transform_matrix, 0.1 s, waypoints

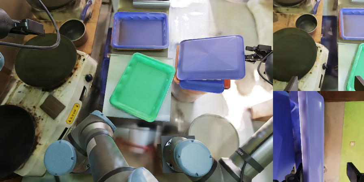R 514 -616 156, 27 96 -3, 1 3 100, 70. L 370 287 529, 44 -2 -90, -1 -100 2, 88. Camera 40 -51 945, 31 2 -95, -1 -100 -2
right matrix: -0.961 0.015 0.275 0.514 0.275 0.032 0.961 -0.616 0.006 0.999 -0.034 0.156; gripper: 0.070
left matrix: 0.897 -0.015 0.441 0.370 -0.006 -1.000 -0.021 0.287 0.441 0.016 -0.897 0.529; gripper: 0.088

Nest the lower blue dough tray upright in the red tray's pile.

right matrix: -0.961 0.013 0.275 0.515 0.275 0.050 0.960 -0.608 -0.001 0.999 -0.051 0.175
